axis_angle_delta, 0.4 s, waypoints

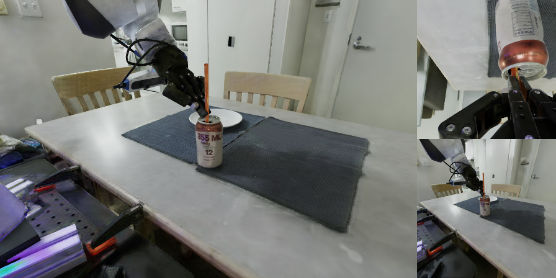R 410 -126 144, 0 -71 -71, 100 0 0, 7. Camera 34 -427 306, 72 55 -44, 60 -80 -1

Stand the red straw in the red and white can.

position: -0.2 0.1 0.0; rotation: -0.51 0.34 0.79 0.3; gripper: 0.0
